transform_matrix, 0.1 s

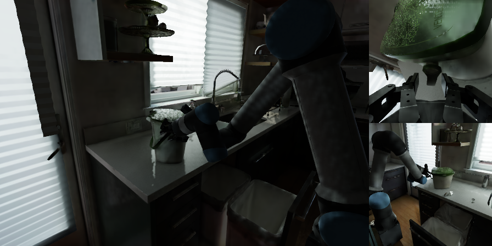R 627 196 175, 85 3 -53, -40 -64 -66, 38. Camera -34 624 479, 75 -59 -30, -62 -79 3
matrix: 0.355 -0.397 0.846 0.627 -0.772 -0.636 0.026 0.196 0.528 -0.662 -0.532 0.175; gripper: 0.038

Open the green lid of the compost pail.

matrix: 0.356 -0.398 0.846 0.602 -0.771 -0.636 0.025 0.193 0.528 -0.661 -0.533 0.193
